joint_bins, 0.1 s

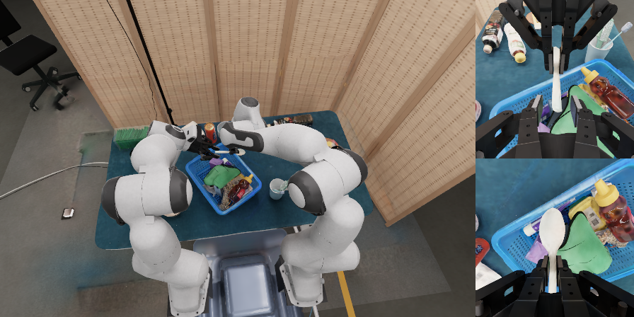R joints -10 9 34 -123 12 135 58, 514 18 225, -1 25 -97, -100 -5 0, 9. L joints -17 6 18 -130 -61 117 83, 511 94 224, 1 -76 -65, -100 -2 2, 35. Camera -166 21 1248, 53 -2 -85, -8 -100 -2

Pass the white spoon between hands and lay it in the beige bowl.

128 128 128 128 128 128 128 0 128 128 128 128 128 128 128 106
